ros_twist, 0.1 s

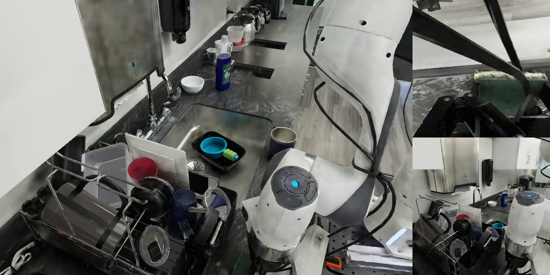R 312 273 47, 7 -5 -100, 11 99 -4, 72. Camera 308 590 705, 29 -71 -63, -92 -38 0

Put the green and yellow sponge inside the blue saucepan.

twist: {linear: {x: 0.010, y: -0.112, z: 0.041}, angular: {x: -0.08, y: 0.18, z: 0.32}}
gripper: {position: 0.031}
